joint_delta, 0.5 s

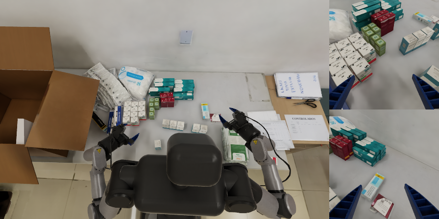R joints 18 -51 -17 -119 93 -37 41, 412 -315 239, 80 42 -42, 53 -83 18, 77. L joints 26 25 30 -128 -96 -69 -37, 299 278 186, 66 -53 -54, -60 -80 5, 102. Camera -16 45 1218, 41 2 -91, 3 -100 -1

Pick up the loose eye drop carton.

R501484524438593489580491 L501524475549562497582494
